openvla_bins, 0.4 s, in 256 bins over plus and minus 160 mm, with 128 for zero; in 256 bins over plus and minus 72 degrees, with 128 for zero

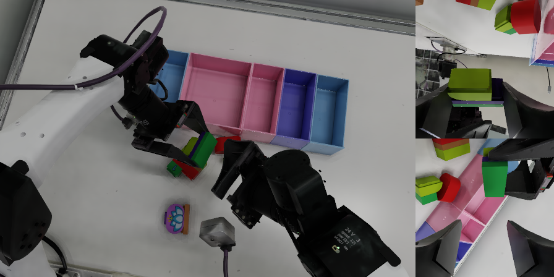R 51 37 573, -59 -23 77, -52 -62 -59, 62. L -24 17 623, 51 58 64, 46 -81 36, 63. Camera 746, 0 -25 -97

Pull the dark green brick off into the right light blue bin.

123 130 137 126 129 127 177 128 128 128 128 128 128 62
